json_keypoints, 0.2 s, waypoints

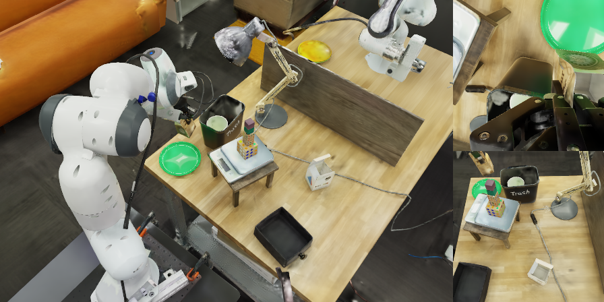R 499 207 242, 21 -13 -97, -20 97 -17, 2. Camera -133 -480 1295, 47 37 -80, 62 -78 0
{"arm": {"points": [474.8, 222.5, 358.1, 501.6, 196.7, 243.5, 497.2, 218.2, 239.8]}}

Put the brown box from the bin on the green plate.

{"arm": {"points": [462.2, 226.4, 283.0, 470.3, 208.3, 164.2, 465.1, 227.6, 162.6]}}
